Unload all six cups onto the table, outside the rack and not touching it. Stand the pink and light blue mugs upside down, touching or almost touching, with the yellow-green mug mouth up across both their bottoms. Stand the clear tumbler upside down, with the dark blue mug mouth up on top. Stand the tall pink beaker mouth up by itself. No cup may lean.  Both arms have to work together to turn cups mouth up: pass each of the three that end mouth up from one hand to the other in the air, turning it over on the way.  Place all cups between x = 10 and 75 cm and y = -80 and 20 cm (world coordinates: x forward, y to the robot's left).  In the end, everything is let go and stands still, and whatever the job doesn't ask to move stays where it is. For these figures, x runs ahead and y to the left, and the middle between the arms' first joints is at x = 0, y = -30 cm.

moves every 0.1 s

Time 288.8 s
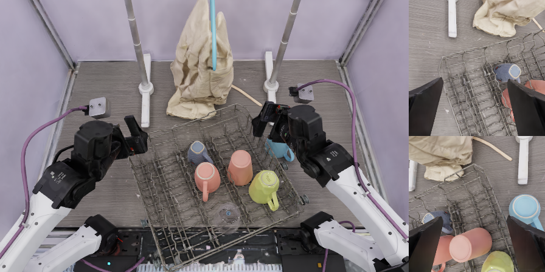C561 R543683365480545587595531506089 L446678352513546588596474500089

R494507495495496495500
R488514490490492490500
R479522483483486483500
R473521479480481479500
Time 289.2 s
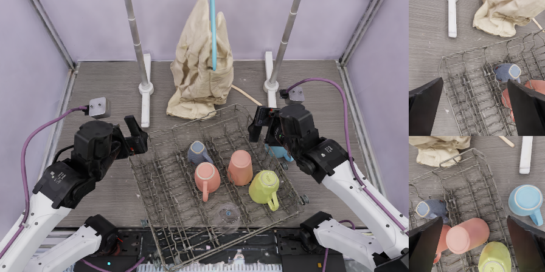C561 R539688362478556580597524510089 L446678352513546588596474500089

R472522476478479476500
R474527473476478474500
R477527470475477474500
R477527470475477474500
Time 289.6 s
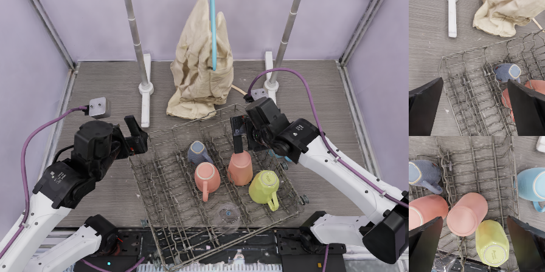C561 R530696357479576561597507524089 L446678352513546588596474500089

R481524472477479476500
R485520474480482479500
R493510480487487486500
R500501487493492492500
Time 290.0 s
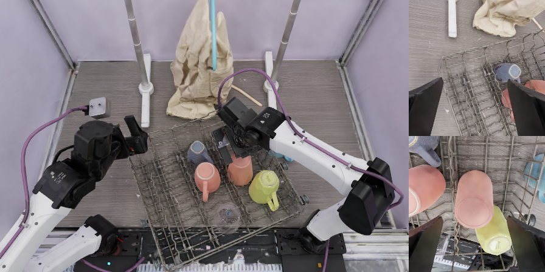C561 R523705350489591539591494541089 L446678352513546588596474500089

R503495492497496497500
R501492496499497499500
R499492498
R498492499
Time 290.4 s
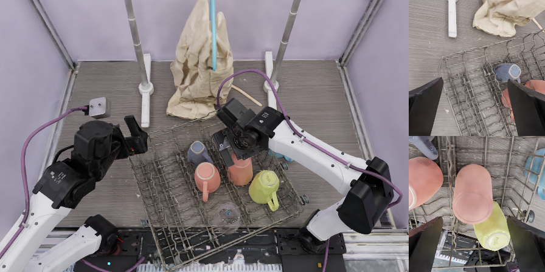C561 R524705349490592537590493543089 L446678352513546588596474500089

R498493499
R499496498
R500498498
hold
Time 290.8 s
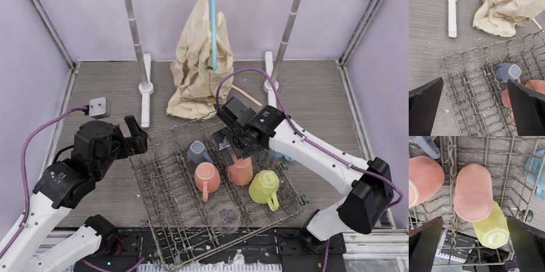C561 R524703348490593536589493544089 L446678352513546588596474500089

hold
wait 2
R499510500
R498521500500500502500
R498531500
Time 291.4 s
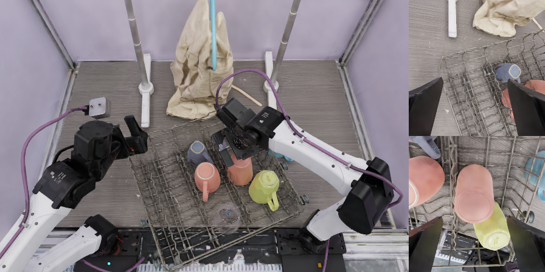C561 R524706348489593536589493545089 L446678352513546588596474500089

R500538500
R499535502
R497531505502501503500
R497521506503501503500
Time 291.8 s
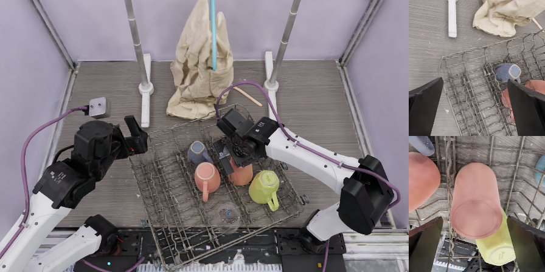C561 R524715347489593535589493545089 L446678352513546588596474500089

R498513506503501502500
R499508505
R500507503
R502507501
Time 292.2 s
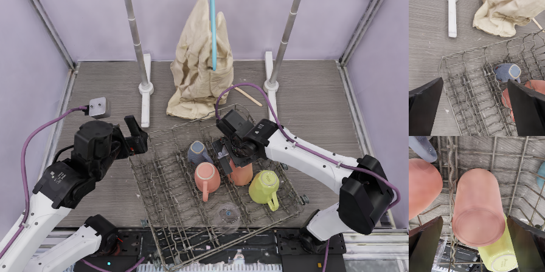C561 R523716348487592536589494545089 L446678352513546588596474500089

R503507501
R504507500500501499460
R503505501500501500460
R502502502500501500460
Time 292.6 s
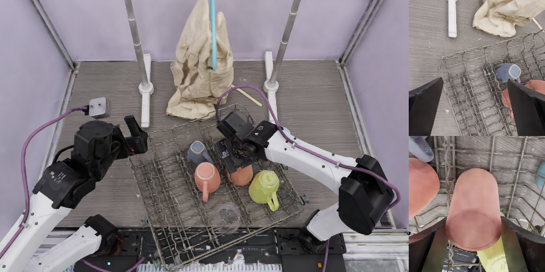C561 R524718348489592537589493545066 L446678352513546588596474500089

R500502500500500501460
R499502500500500501460
R499502500499500501460
R501475504501500503490
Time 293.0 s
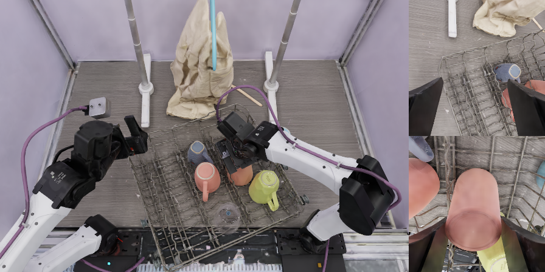C561 R524718348488592537589493545066 L446678352513546588596474500089

R502448507503500505490
R503436509500502516490 L509498501497504492471
R503431509498504527490 L518497502494507484471
R504447503493506536490 L530494503491512474479
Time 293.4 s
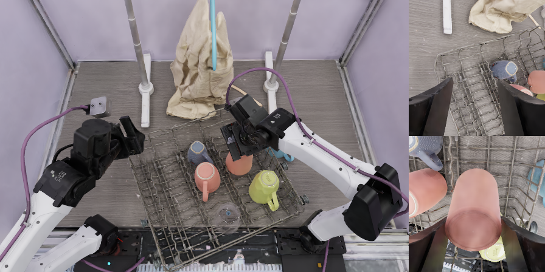C561 R526704353477589540592506540066 L448679353518549585595468498061

R499461496489505542490 L540488503489515466500
R490471494487503546490 L549483503489518460500
R485477494485502549490 L555477502489520456500
R481475496486502551490 L557474502490521454500
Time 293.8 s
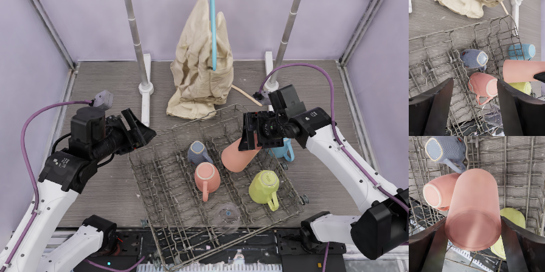C561 R529699353448578534585545526066 L458679354543552574579439496061

R479469498487502554490 L557473501490522453500
R479464499489503555490 L555474500489522454500
R480459500490503556490 L553477499488522454500
R481456502491504557490 L552473498489521454500
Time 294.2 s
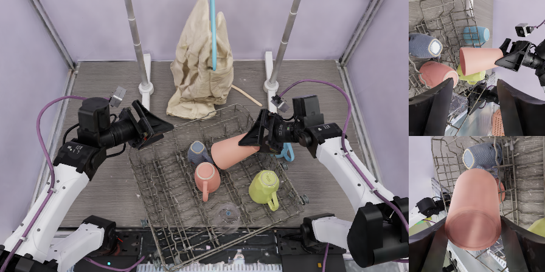C561 R527698354421552534557582508066 L473678356573539557548412498061

R484452503492504557490 L549471499490520454500
R487451503494503552490 L549472498494516464500
R491448504497502547490 L550473496499512473500
R494452503501500536490 L537472494503508483500
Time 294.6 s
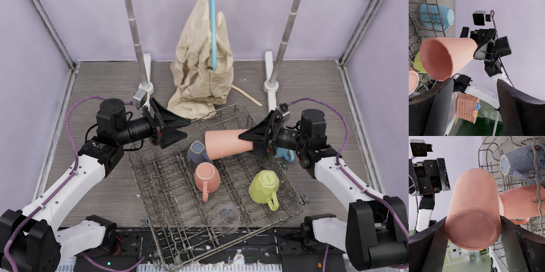C561 R524693355410520539520598496066 L487676356589520542519402506061

R497461501502499526490 L519476496505504489500
R499469499502498517490 L503484502504499493500
R499472499504498510490 L499490504503498496500
R500478500505498506490 L498494503502498497500
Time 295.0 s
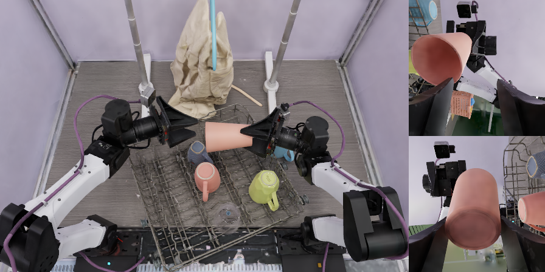C561 R523687355408505539503600496066 L491672355591513540513401503061

R500487500503498503490 L498496503502498498500
R500491500501498502490 L498497502
R500494500 L498499501
R500496501
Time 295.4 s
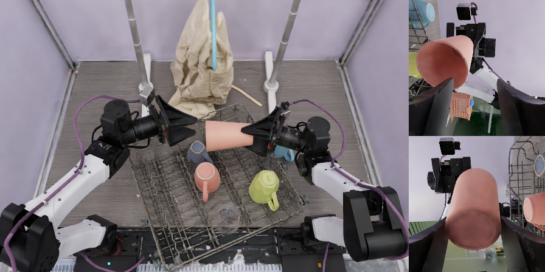C561 R523685355407502538501600497066 L491672356591511541512401502061

R500497502
R500497503
R500498503
R500498503
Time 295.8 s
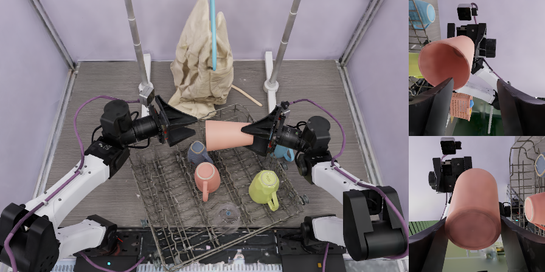C561 R523685355407502538501600497066 L491672356590511541512401502061

R500498502
hold
hold
hold
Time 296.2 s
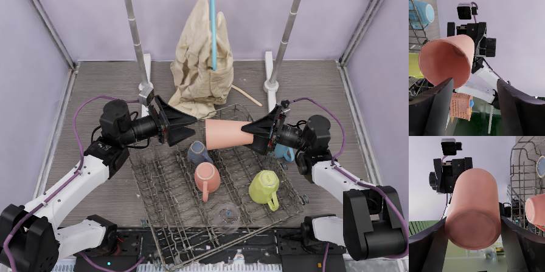C561 R523684355407501538500600497066 L491671356590511541511401501061

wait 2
L510502501500500499500
L520503502500499498500
L529505503500498497500
L534507504499498496500
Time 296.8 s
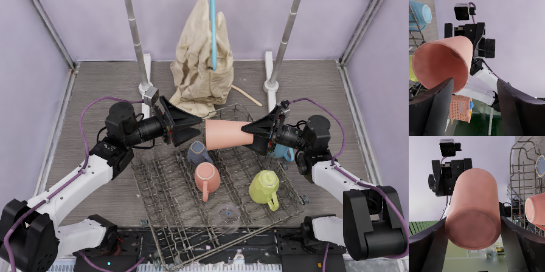C561 R523684355407502538501600496066 L495672355590510541510401501061

L530509506499498497500
L525507508500497498500
L517503507500497498500
L511500505
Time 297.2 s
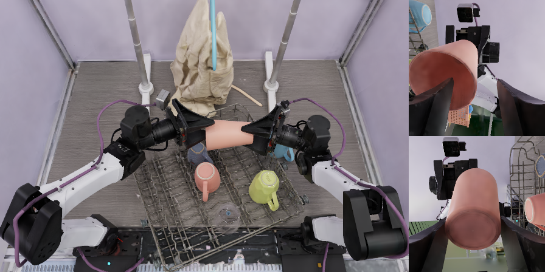C561 R523685355407502538501600497066 L502675356590510543509400502061

L506497503
L504498502
L505499501
L505500500
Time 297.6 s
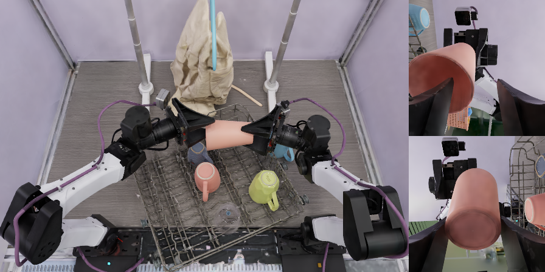C561 R523685355407502538501600497066 L502674357589508544508400502061

L505500500500501500460
L504500500500501500460
L502499501501501500460
L501497501501500499477
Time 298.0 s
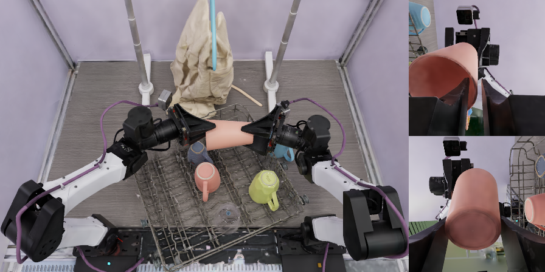C561 R523684355407502538501600497066 L503675357589509544509400503013

L501496500501500499482
L501495500501500499494
L500497499501501500494
L500497499501501500494
L501497499
L500497500
L500497500
L500497500
L500497500
L500497500
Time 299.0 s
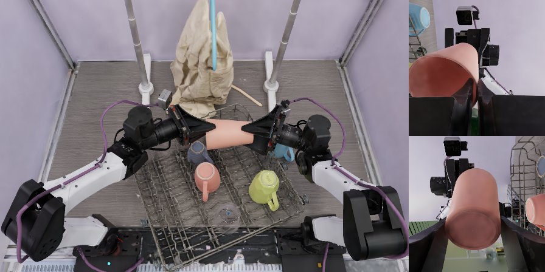C561 R523684356407502538500600497066 L503675357589509544508400502007

L500498500
R500502499
R500502499
R500502499
R500502499500500500523
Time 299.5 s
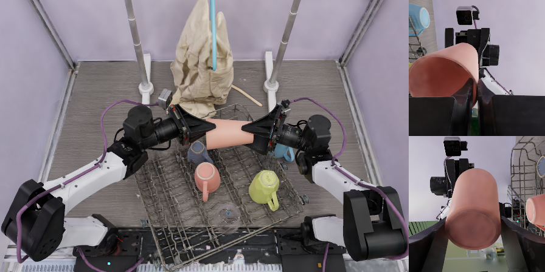C561 R523684356408501538500600497066 L503675357590508544509400502007

R501503499500500500523
R517496501503498499522 L482489498502499502494
R534490502504497499500 L463483496503498506500
R541494505513492492500 L443486488500495518500
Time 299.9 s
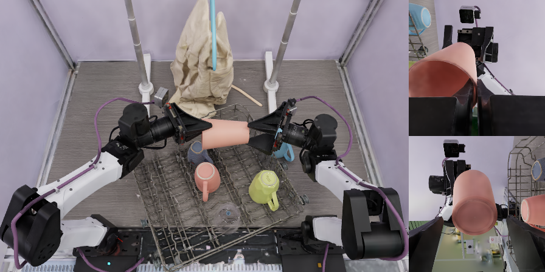C561 R529684357408501540502600502088 L498672357589510545511401501005

R536498504521486485500 L431490482497491529500
R522506502527480480500 L430506474491490538496
R514518500527479477500 L429529470483489545496
R512532499524479476500 L425554473476486550496
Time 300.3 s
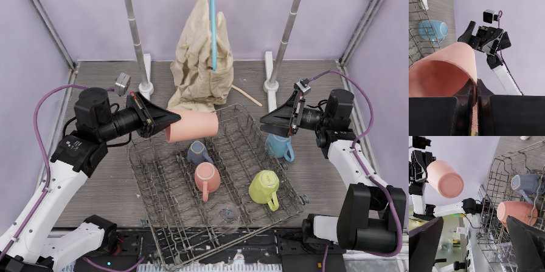C561 R537681362406509532519593532088 L478658353578528556536407498005

R514539500526480473500 L419565473472484553496
R518539501531478470500 L411567472472484553496
R521538501536476466500 L407564471473485552496
R525541502539475462500 L404563471474487550496
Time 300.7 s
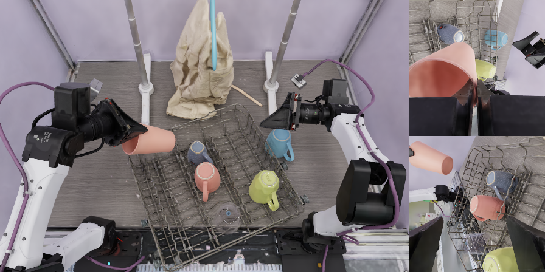C561 R540688366406522524532579553088 L454669350545567560571433522005

R529543503540473460500 L404560470474489548496
R533545504540472458500 L405556472475491545496
R535545505538472458500 L406552474477492542496
R535544505534473461500 L407548476478493540496
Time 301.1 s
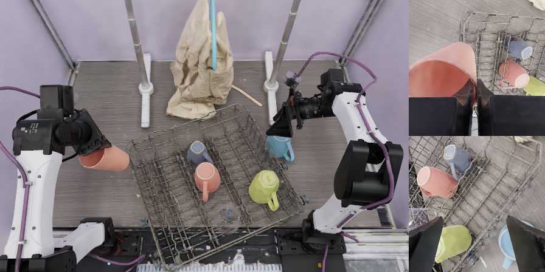C561 R548699371414548519539536584088 L427681347506586551586469541005

R533540506530476465500 L408548477478494538496
R528535506523481472500 L419560478478496533496
R523532507518485477500 L430569482480497529496
R514524502509491485500 L453569488485499520496
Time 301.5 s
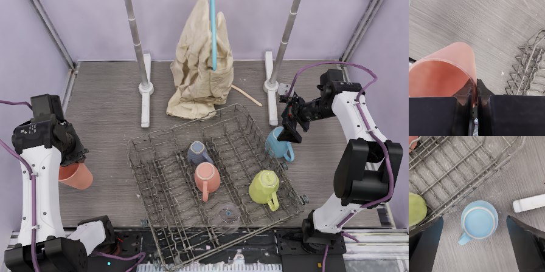C561 R557708374427566520527501596088 L406697342479591534587502549005

R507517498503496492500 L471562493491500514496
R501509496498499497500 L483538498496500509496
R498505494496500500500 L489522499499499507496
R496504492495501501500 L491509498499499506496
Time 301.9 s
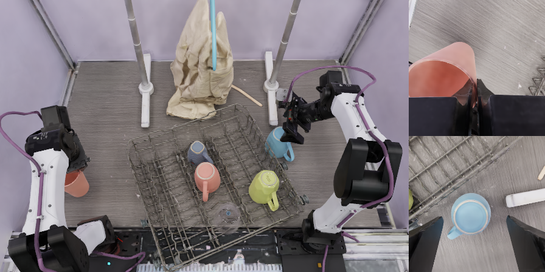C561 R559710375431569521523494597088 L402708343473591532587509548005

R496504491494501502500 L493508494498499505496
R496504491494501502500 L494509490496499504496
R496502493495501502500 L495510488495498503496
R497501494495501502500 L497509488495499502496
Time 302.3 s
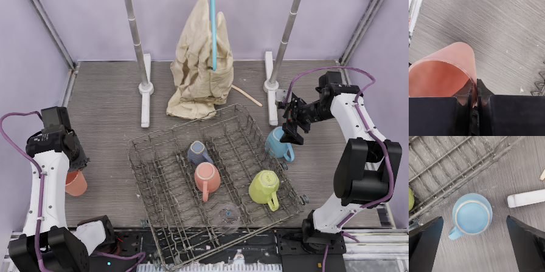C561 R558711375431570520523495597088 L400709342471590532587511548005

R497501495496501501500 L498506492496499501496
R498501496497501501500 L499503495
R498501498 L499501496
L500501497
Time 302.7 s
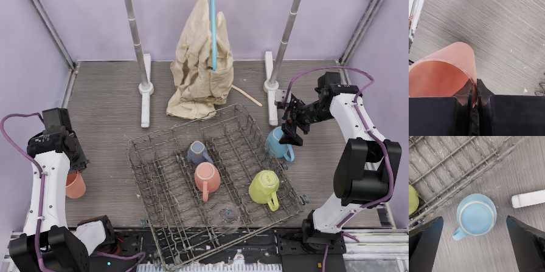C561 R558711374431570519524498597088 L400710341469590531587513548005

L501501497
L501501497
L501501498
hold
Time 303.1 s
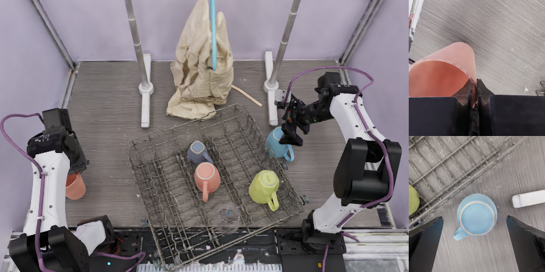C561 R558711374431570519524498597088 L400710341470590530587513548005

hold
hold
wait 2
R504509501500505501500 L500510501501500496496
R508518501500511501500 L500519500502500492496
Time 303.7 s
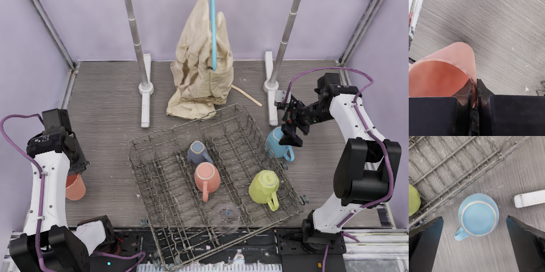C561 R558713372431570518525501597088 L400711340470591528586513549005

R508527501501511501500 L500522501502500492496
R508525507504509500500 L502518506503502494496
R507524509505506499500 L503507512505503497496
R507524510504505499500 L502502513505503498496
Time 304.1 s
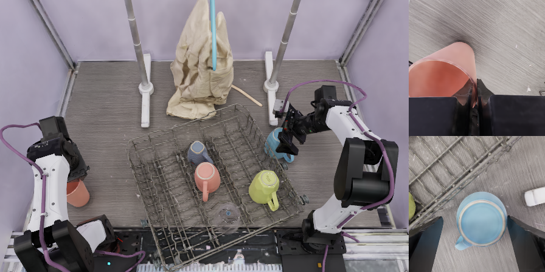C561 R558723371431569522531501595088 L399717338475593527586509550005

R507517509503504499500 L501500511504502499496
R507510508502503499500 L501500509503502499496
R507504507502502499500 L501500508503502499496
R507501507502502499500 L502500508503502499496
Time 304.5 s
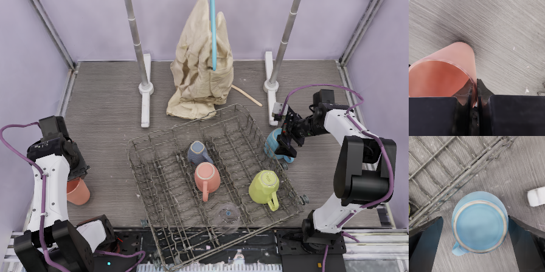C561 R558726372431569523532501595088 L400717339475593529586508550005

R507501506502502499500 L501500507502502499531
R507501506502502499500 L501500504501501499531
R506501505502502499460 L501500502500501499526
R504502504501501499460
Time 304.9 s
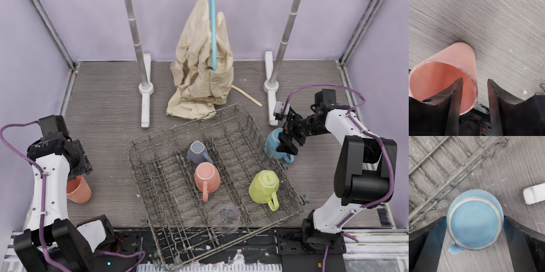C561 R559726373432569525533499594075 L400717341476592530587506549035

R502502502500501499460 L501472502502500501500
R501502501500500499460 L500445503505499503500
R501502501500500499460 L524438496505506503540
R501502501500500499460 L549448485503513501540
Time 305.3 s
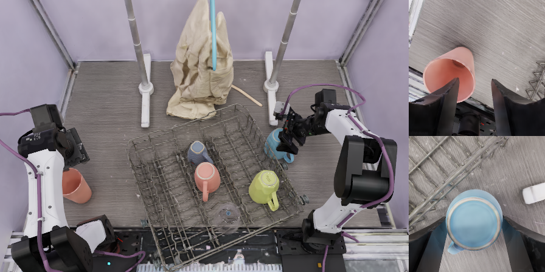C561 R559726373432569525534499594073 L402703344476589539589505545059

R502477505503500499490 L577477468497520499540
R502451509505501498490 L584493459494521497517
R506444509505511499490 L582500460494519498512
R508440509506521500490 L578502463495516499500
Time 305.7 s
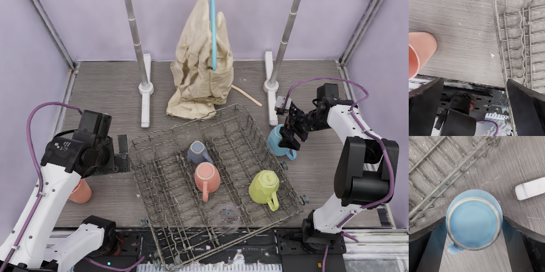C561 R561720375435571528538499593073 L432700335494590542600503509088

R511455504505532502490 L575503467496514500500
R513469502504540503490 L574501471497512500500
R516486504502545504490 L575499477499511500500
R518492509502548504490 L578499479500512499500
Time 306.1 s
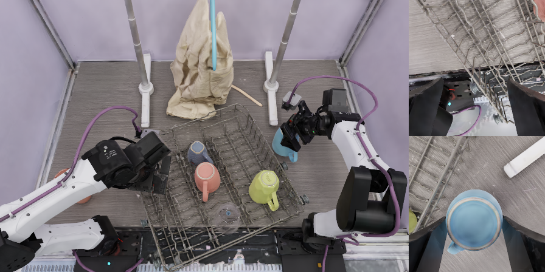C561 R565717371449572547568500573073 L458702324504593536598503481088

R519491515505549503490 L579498481501514499500
R519487518508549502490 L582496482503516497500
R518484519509549501490 L585495483503518496500
R520483519510550500490 L587497482503520496500
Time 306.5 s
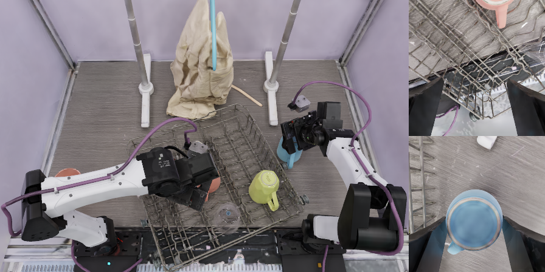C561 R570722370475577559593502537073 L484704316511594533592503460088

R522483520510550500490 L587498482502522496500
R523485518511551499490 L587498480501524497500
R522484517511546499490 L566510484500520498500
R521484516511542498490 L545523488500516499500
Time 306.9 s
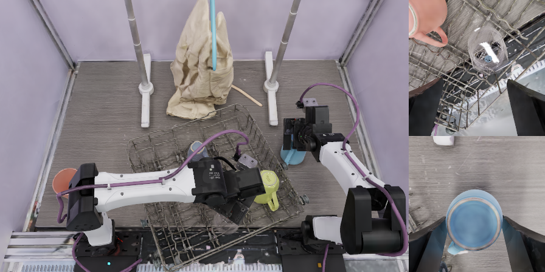C561 R574725370504578562600499495073 L510707311520594529581501441088

R516481516512530498490 L518520494500509500500
R512481516511520498490 L506511497501505500500
R508481515511511498490 L502503499
R505481515510506498490
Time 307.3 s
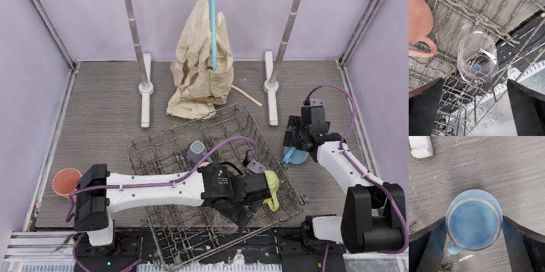C561 R577725370516577561597498477073 L514711310522593528578500437088

R503481515510504498490 L497501499
R502481515510503498490 L496501499
R501482514509502499490 L496501499
R500484512508501499490 L497500499
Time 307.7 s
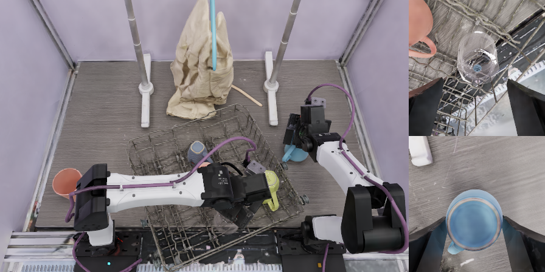C561 R578724372519575564597498474073 L514711310522593528577501436088

R500486509506500500490 L498499499
R500488506504500500490 L497499500
R499490504503499500490 L497499501
R499492503 L497499501
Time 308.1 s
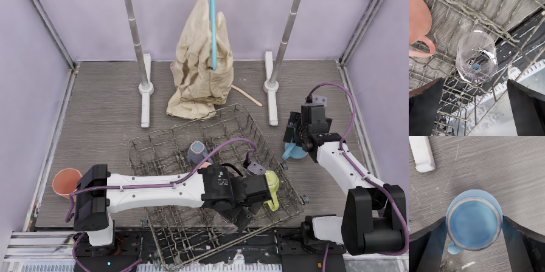C561 R578722373520572566596498474073 L514711309522593528577501436088

R499494503 L498499501
R499497502 L498499501
L498499501
hold
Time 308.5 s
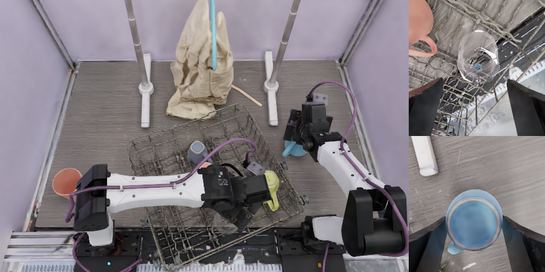C561 R578720374519571568596499474073 L513711309521593528577502436088

R500502499
hold
R500502499
R500502499
R500502499
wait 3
R501508500 L505508502
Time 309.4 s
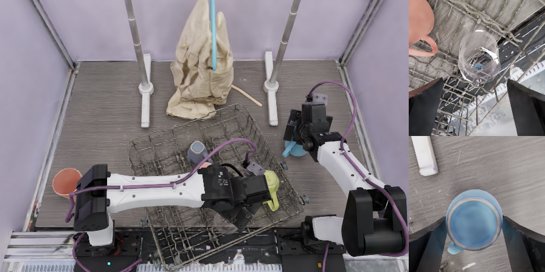C561 R578720374519571568597498474073 L513711310521594528577502436088

R502514501500500502490 L509517503
R501517501 L510527503
R501521500 L510533503
R502522497 L510537503
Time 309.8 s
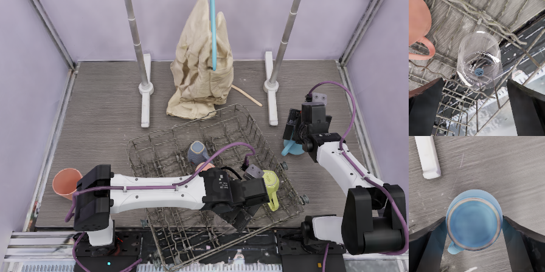C561 R577721375518570569597500475073 L512717309521594528577502436088

R502519495497501501490 L510538502
R502514496 L512528503
R502512496 L512518502
R502513496 L512510503
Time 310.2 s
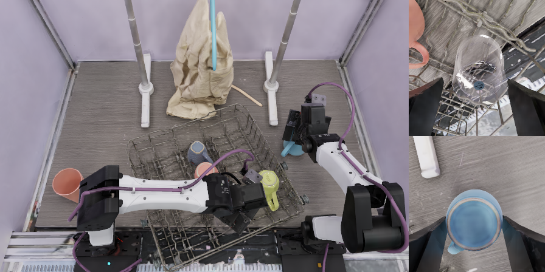C561 R577722376518570569597500475073 L513723310521594529577502436088

R502513495 L510508502
R502512495498501501516 L507508502
R502508496498501501517 L506508502
R501503498499500501516 L505508501499500500460
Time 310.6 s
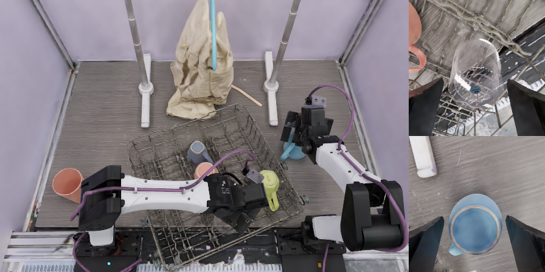C561 R578724375518570569597500474086 L514724310522593529577502436088

R500504497 L504506501499500500460
R499506494496500500500 L502503500499500499460
R499506493496500500500 L502502500500500500460
R499506493496500500500 L502502500500500500460
